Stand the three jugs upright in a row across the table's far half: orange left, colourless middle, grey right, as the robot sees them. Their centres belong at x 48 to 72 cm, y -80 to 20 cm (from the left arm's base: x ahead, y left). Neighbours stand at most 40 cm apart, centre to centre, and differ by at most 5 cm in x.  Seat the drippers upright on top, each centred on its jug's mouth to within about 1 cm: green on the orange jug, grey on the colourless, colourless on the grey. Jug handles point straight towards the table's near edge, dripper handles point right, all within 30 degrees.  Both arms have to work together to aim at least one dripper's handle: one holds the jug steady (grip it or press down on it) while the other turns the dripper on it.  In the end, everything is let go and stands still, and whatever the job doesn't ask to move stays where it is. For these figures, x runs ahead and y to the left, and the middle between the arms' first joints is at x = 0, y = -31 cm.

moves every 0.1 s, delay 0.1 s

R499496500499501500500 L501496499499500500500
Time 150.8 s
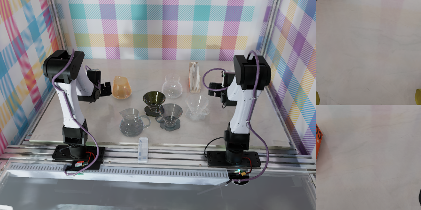C539 R577694519508543590599505489093 L420697523483548586598499520093

R497492499498501500500 L501492498498499500500
R492478500497502500500 L503478498497498500500
R488461503499503500500 L505463500498497499500
R479444508499505501500 L510445504498495499500
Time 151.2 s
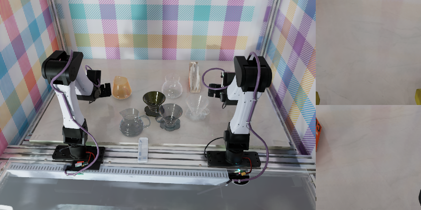C539 R575691518508547588599503490093 L421695522483551584598500519093

R474439508497508502500 L512438503496492498500
R465446506493511502500 L517441500492489498500
R461455503490514502500 L519448495488487498500
R464471500489515501500 L520465491485485498500
